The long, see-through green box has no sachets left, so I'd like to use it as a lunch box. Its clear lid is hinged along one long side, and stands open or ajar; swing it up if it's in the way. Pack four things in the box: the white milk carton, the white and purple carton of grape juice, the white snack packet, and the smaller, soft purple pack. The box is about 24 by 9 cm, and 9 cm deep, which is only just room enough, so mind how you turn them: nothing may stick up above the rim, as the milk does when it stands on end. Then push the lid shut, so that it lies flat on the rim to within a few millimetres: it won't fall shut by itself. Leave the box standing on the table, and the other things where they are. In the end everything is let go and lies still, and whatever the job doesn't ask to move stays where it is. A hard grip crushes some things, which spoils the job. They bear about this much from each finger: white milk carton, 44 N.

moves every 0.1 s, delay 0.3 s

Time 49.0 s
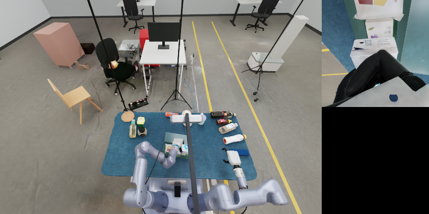C551 R621774343454579541499454589069e639701268 L542786364543588481529507595062e470699331

L501496503
L501496503
L501497503
L501498502
hold
hold
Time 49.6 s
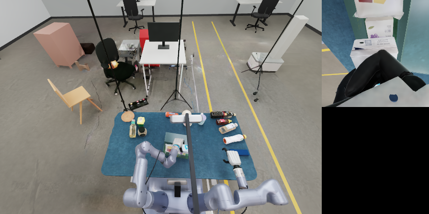C551 R621774343454579541499454589069e639701268 L543785364543588481529506595062e471699331

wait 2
L500504499501499498490
L499508498501499497490
L497517496
L498519496
L499516498
L499514498
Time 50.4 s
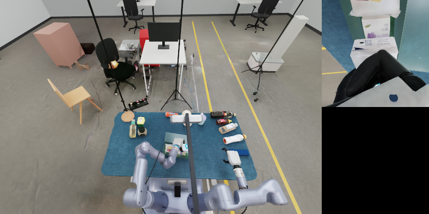C551 R621774343454579541499454589069e639701268 L543787365547587483528504596062e470702331

L499511498
L499510498
L499510498
L499510498
L499510497
